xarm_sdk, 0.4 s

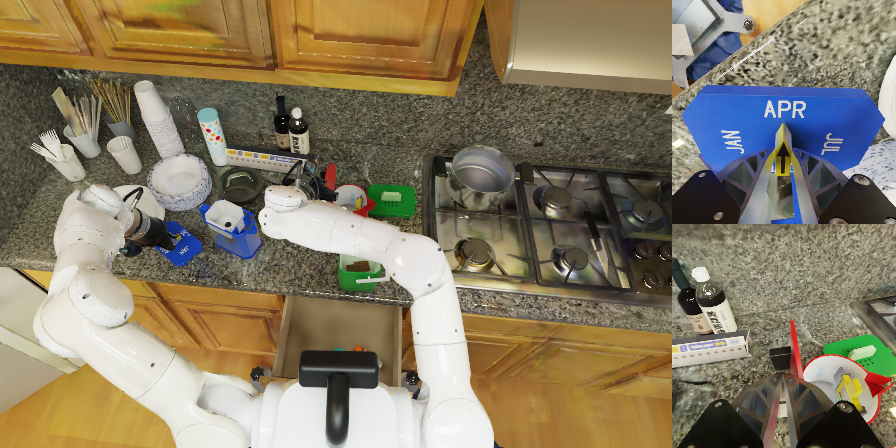R 630 59 224, 78 -25 -57, -31 -95 -1, 0. L 485 470 120, 31 -20 -93, 60 80 3, 12. Camera -104 6 1113, 55 1 -83, 3 -100 1
right.set_servo_cartesian([630.2, 59.4, 224.3, -178.7, -55.3, -19.0])
right.set_gripper_position(0)
left.set_servo_cartesian([484.9, 470.0, 119.6, 178.2, 21.6, 142.5])
left.set_gripper_position(129)

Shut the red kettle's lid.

right.set_servo_cartesian([619.5, 17.9, 220.1, -179.5, -56.1, -18.1])
left.set_servo_cartesian([507.9, 475.3, 82.0, 179.6, 23.8, 144.8])
left.set_gripper_position(0)
